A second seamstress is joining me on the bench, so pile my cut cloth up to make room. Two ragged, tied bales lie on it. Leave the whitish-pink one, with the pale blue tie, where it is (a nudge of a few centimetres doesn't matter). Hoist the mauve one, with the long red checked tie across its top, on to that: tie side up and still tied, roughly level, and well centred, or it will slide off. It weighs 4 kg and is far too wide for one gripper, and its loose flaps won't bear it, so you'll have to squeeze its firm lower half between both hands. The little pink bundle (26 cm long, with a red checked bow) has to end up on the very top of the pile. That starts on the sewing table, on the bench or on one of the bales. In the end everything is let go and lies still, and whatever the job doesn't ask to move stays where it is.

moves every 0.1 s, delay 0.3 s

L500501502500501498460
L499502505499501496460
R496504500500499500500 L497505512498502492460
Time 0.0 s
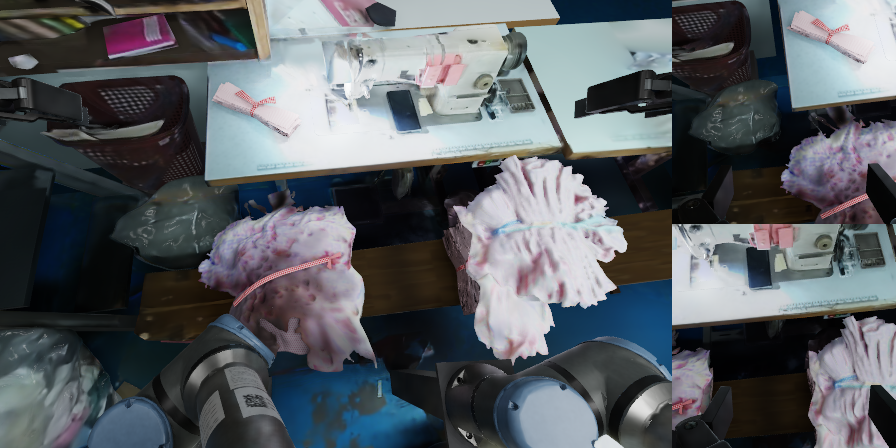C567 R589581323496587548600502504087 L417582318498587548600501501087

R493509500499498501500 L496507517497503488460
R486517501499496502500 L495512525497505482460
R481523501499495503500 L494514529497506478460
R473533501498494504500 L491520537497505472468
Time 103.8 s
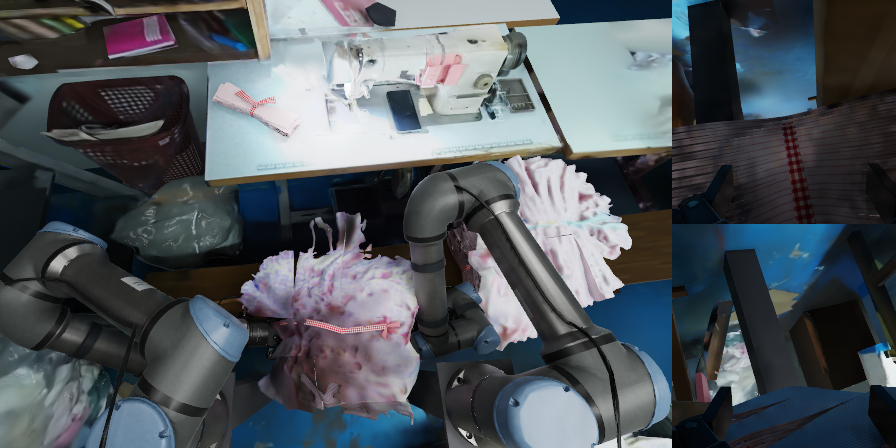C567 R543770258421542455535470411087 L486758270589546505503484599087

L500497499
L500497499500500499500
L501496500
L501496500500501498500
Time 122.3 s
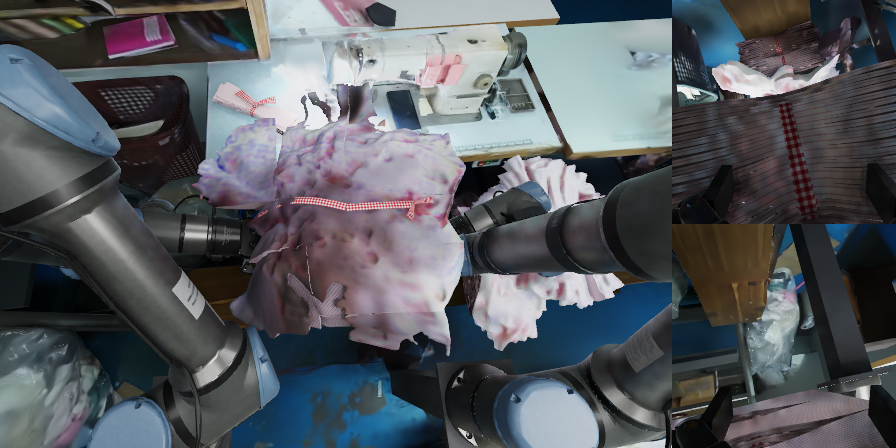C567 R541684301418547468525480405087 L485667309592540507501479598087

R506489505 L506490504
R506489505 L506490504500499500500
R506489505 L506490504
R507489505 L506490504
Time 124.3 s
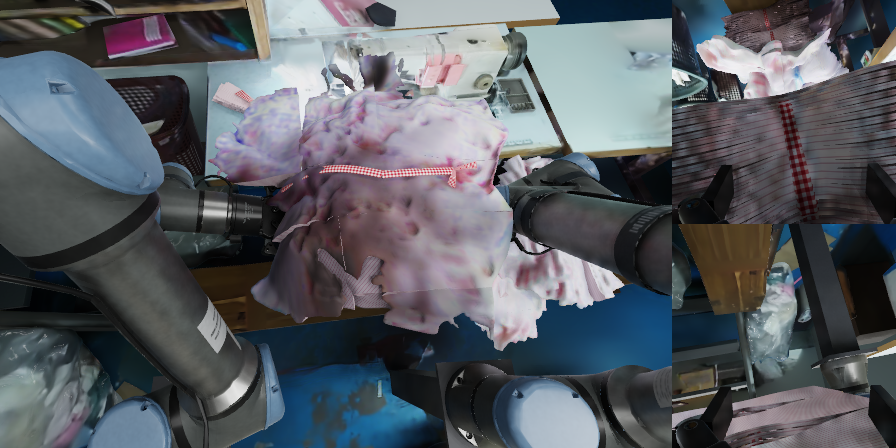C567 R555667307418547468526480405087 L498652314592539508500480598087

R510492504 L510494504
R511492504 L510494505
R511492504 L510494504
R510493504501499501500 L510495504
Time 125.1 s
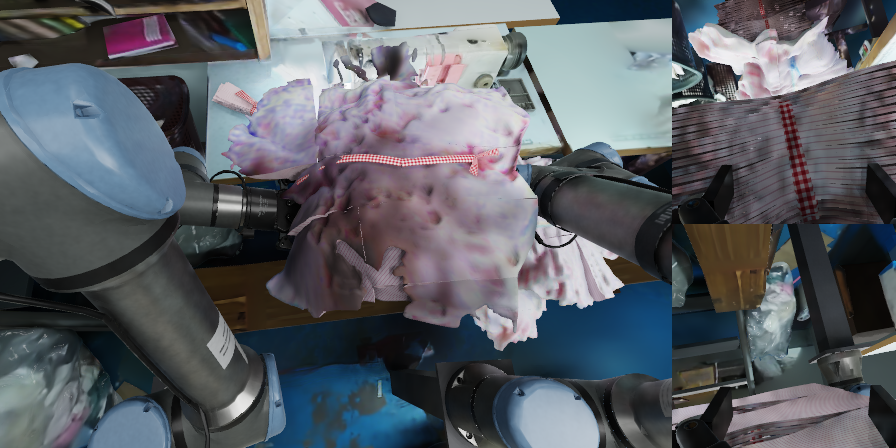C567 R562662309417546468526481405087 L505648316592538508499481598087

R511496503 L511495504
R511496502 L511495504
R511496503 L511495504
R511496502 L511496504501500499500
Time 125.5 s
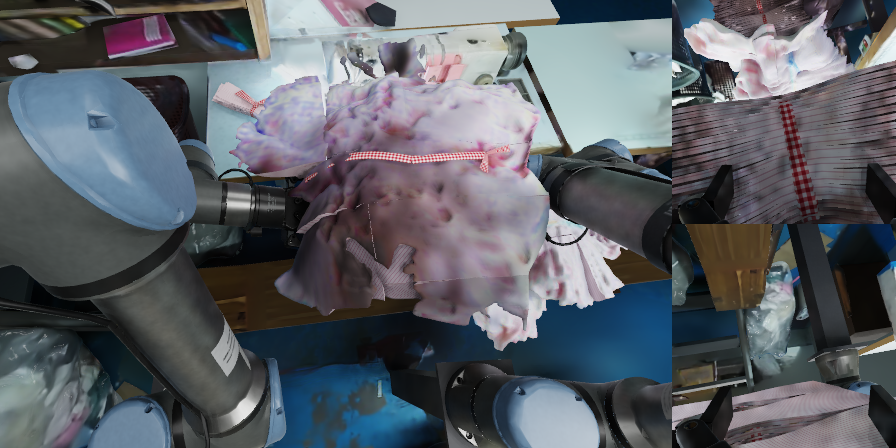C567 R566660310417546468527481405087 L510647317593537508499480598087

R511496503 L511496503
R512496502 L512496503
R512496502 L512496504
R512496502 L512495504
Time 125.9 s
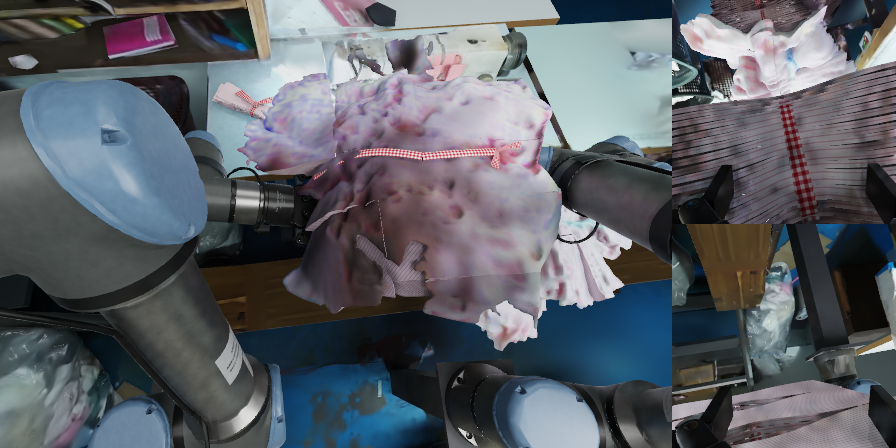C567 R570659310417546468527481405087 L513646317593536508499480598087

R511497502 L511496504
R508498502 L508496503
R507498502 L507497503501500499500
R507498502 L507496503
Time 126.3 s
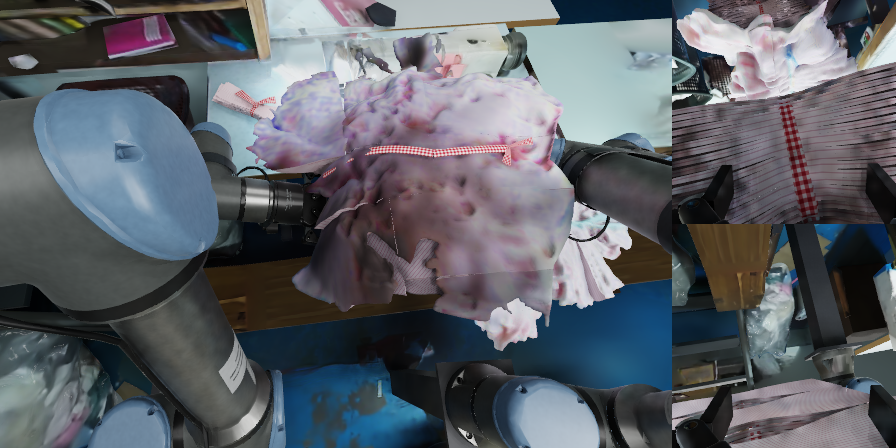C567 R574658311417546468527482405087 L517646318593536508499480598087

R508498502 L509496503
R508499501 L508497503
R507499501 L507497503
R506499501 L506497503
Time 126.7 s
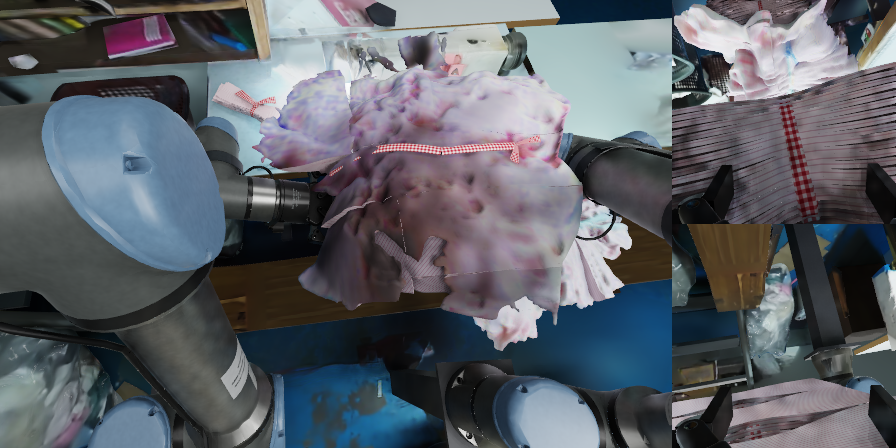C567 R577657311417546468527482405087 L520645318593536508499481598087

R505498501 L506496503
R504499501 L504497503
R504499501 L504497503502501499500
R504499501 L504497502
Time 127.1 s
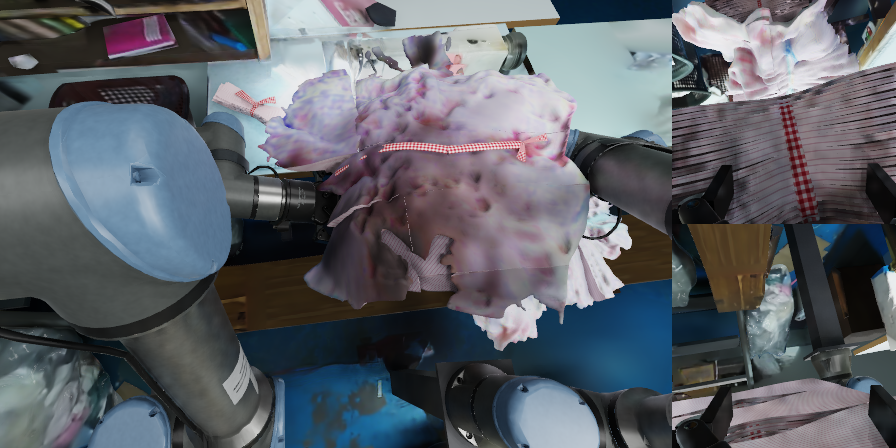C567 R579657312417546468527482405087 L522645319593536508499481598087

R504499500 L505497502
R504499501 L504497502
R503499501 L503497503
R503499501 L503497502
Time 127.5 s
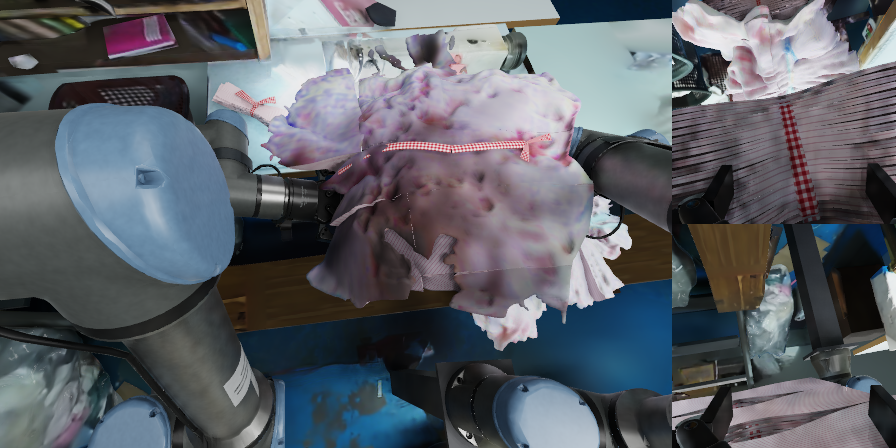C567 R580657312417546468527482405087 L523645319593535508499480598087

R503500500 L503497502
R503500500 L503497502
R503499501500501500500 L503497502
R503499501 L503497502
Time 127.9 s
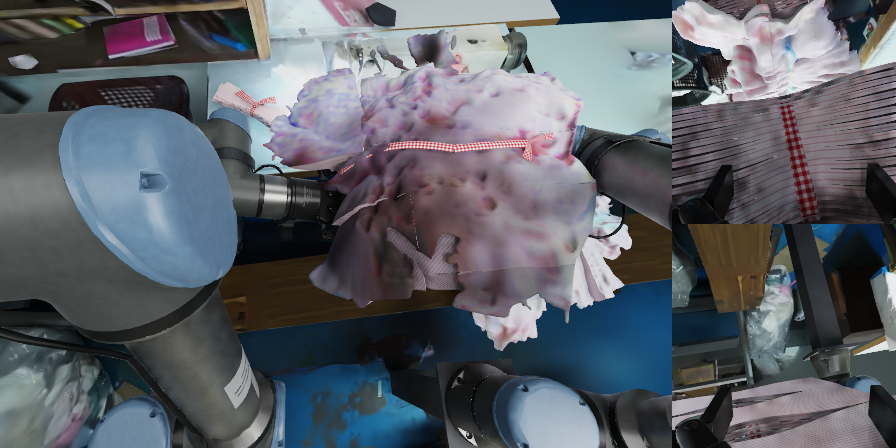C567 R581657312417546468527482405087 L524645319593535508499480598087

R503499501 L503497503
R503499501 L503497503
R503499500 L503497503
R503500500 L504497502
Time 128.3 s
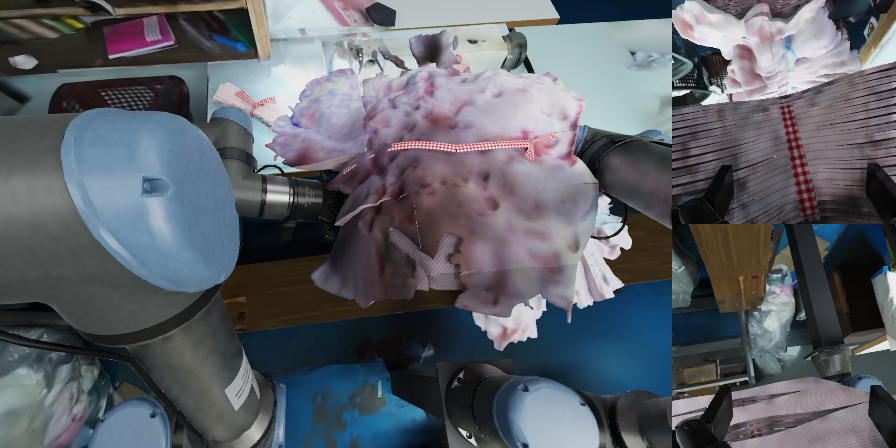C567 R582657312417546469526482405087 L525645319593535508499480598087

R503500500 L503497502
L502497502
L501497502
L501497502
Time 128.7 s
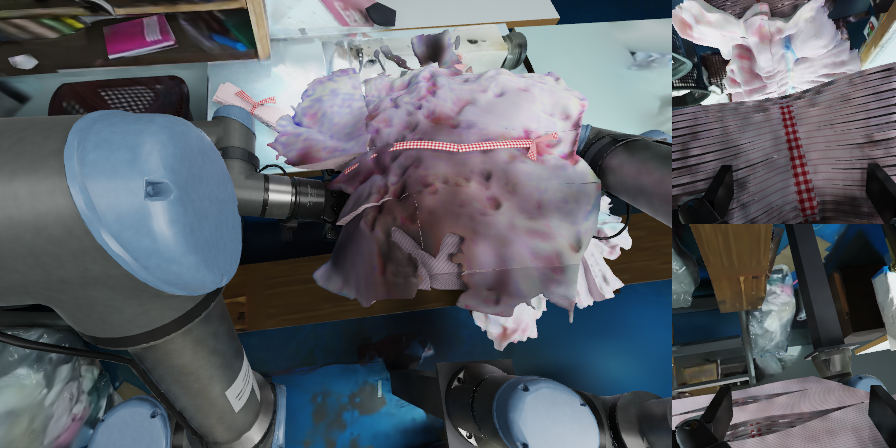C567 R583657312417546469525482405087 L526645319593535508499480598087

L501497501
L501497501
L501497501
L501498501
L501498501
L500498501
L500498501
L500498501
L501498501
L501498501
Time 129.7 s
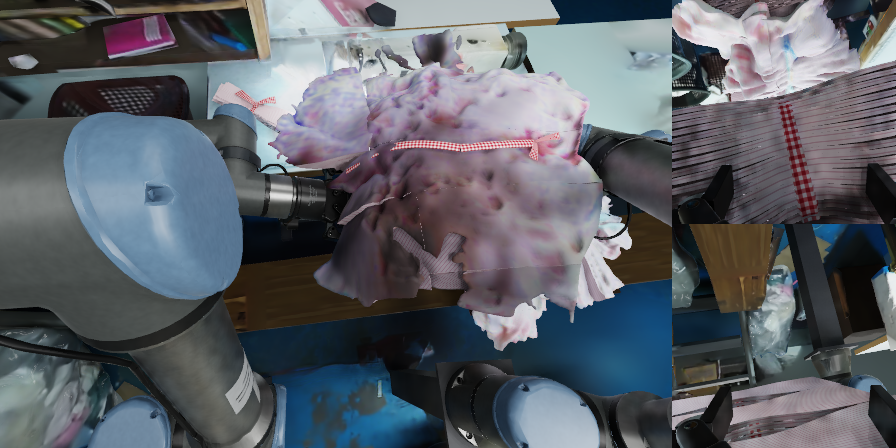C567 R583657312417546469526482405087 L527645320593535508499480598087

L500498501
L500498501
L500498501
L500498501
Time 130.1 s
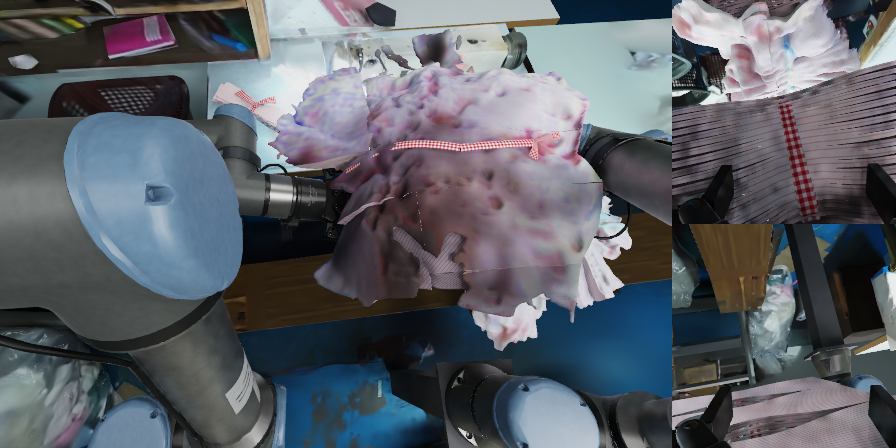C567 R583657312417546469526482405087 L527645320593535508499480598087

L500498501
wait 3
L501499501
R502500500 L502499501
R503500500 L503499501
R505500500 L505499500500500499500
R506500500 L506499501
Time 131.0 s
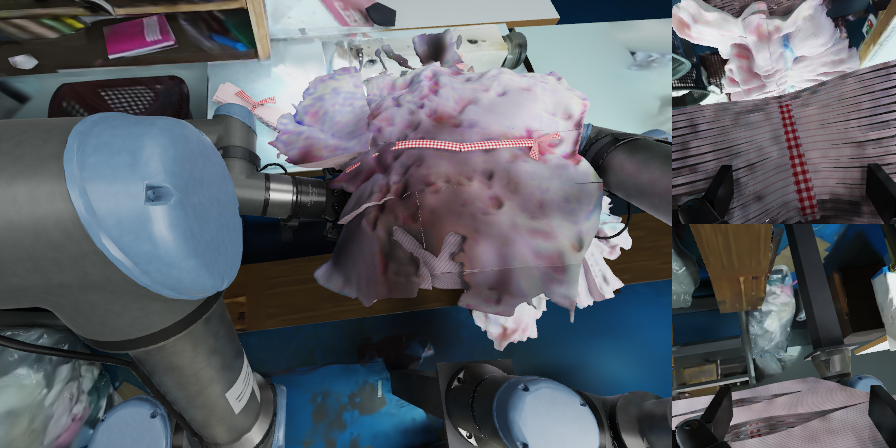C567 R583657312417546469526482405087 L527645320593535508499480598087

R508500500 L508499501
R509499500 L510500502
R511499500 L511500501500501499500
R512500500500501501500 L512500502
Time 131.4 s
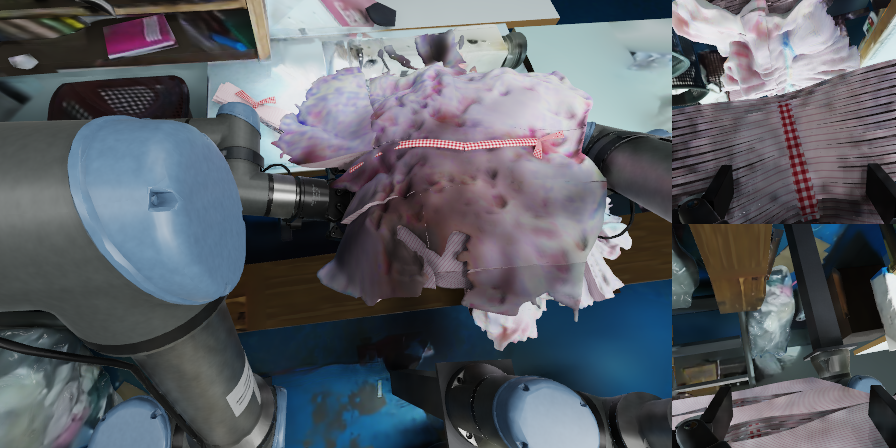C567 R585657312417546469526482405087 L528645320594534508499480598087

R512500500 L512500501
R512500500 L512501501
R512500500 L512501501
R512500500 L512501502501501500500
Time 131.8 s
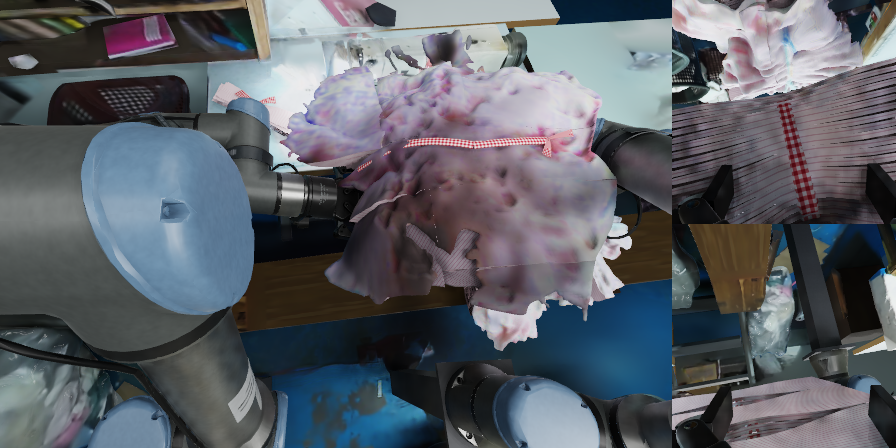C567 R589656312417546469525482405087 L532645320594534507500480598087

R512500500 L512501502
R512500500500501500500 L512501502
R512500500 L512502501
R512500500 L512501502500501500500
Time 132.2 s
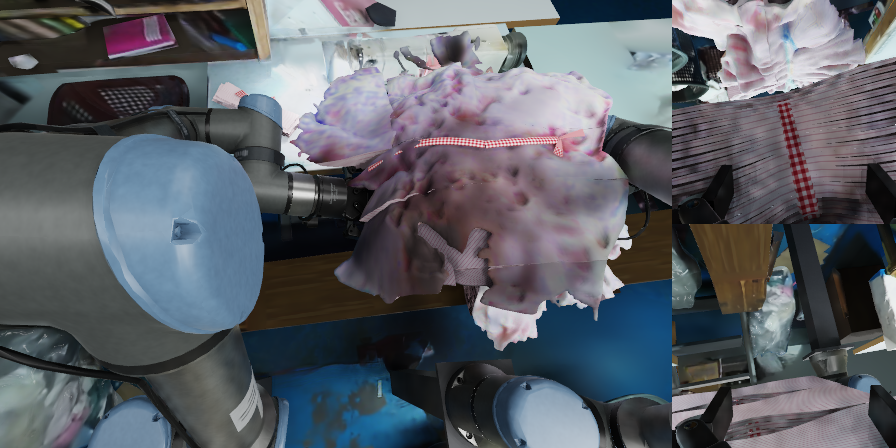C567 R593656312416545469525482405087 L537645321594533507500480598087

R512500500 L512501502
R512500500 L512501502
R512500500500501500500 L512502502
R512500500 L512502502500501499500
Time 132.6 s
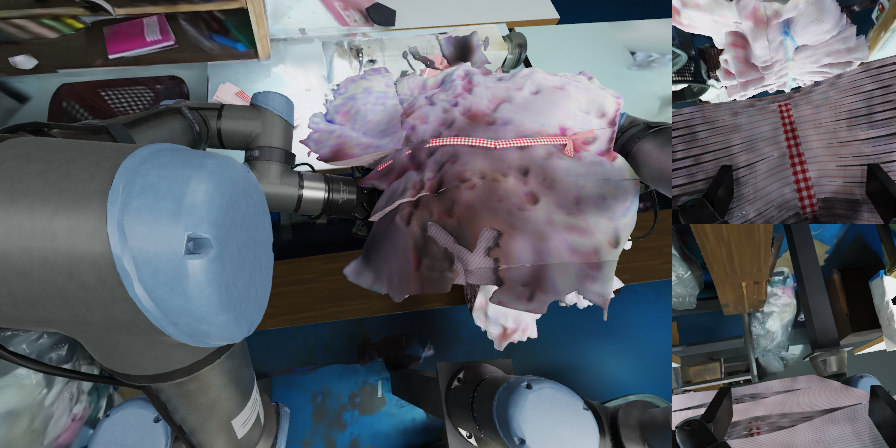C567 R597656313416545470524482405087 L541646321594533506501480598087

R512500499 L512502502
R512500499 L512501502
R512500500500501500500 L512501502
R512501500 L512501502
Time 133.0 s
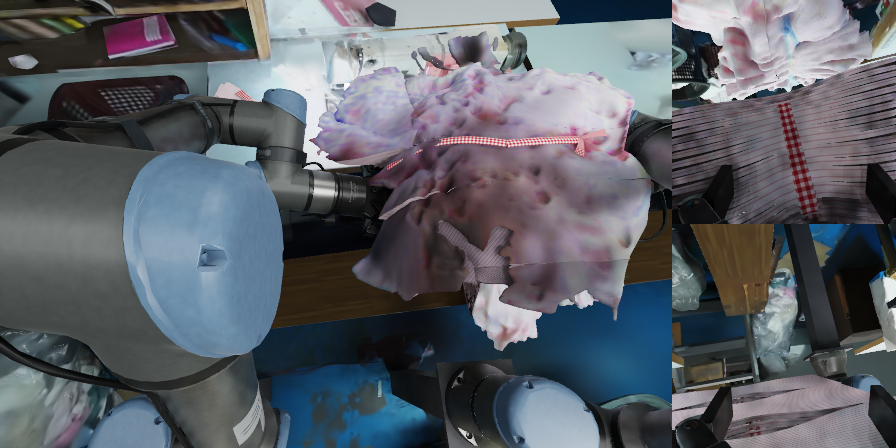C567 R602657313416545471523482404087 L545646322594532505502480598087

R512500499 L512502502501501500500
R513500499 L512502503
R513500500500501500500 L512502503
R512501500 L512502502
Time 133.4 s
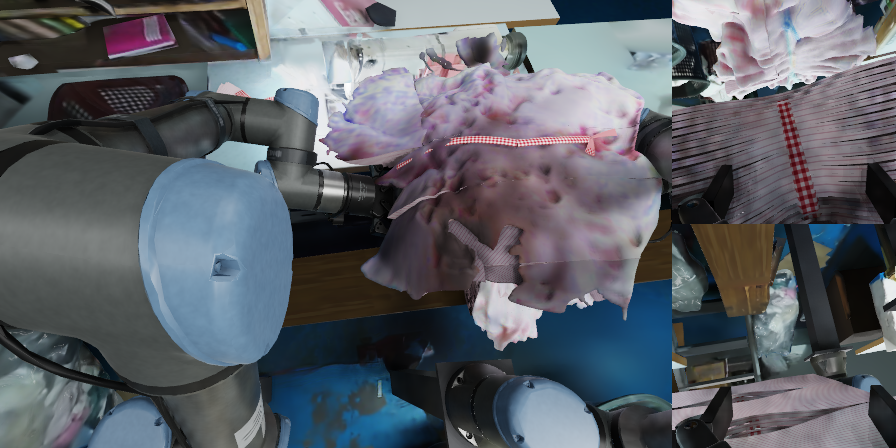C567 R606657313416545472522482404087 L550646322595532504502480598087

R512501499 L512502502500501500500
R512500499 L512502503
R512500499500501501500 L513502503
R512500500 L513502502501501499500
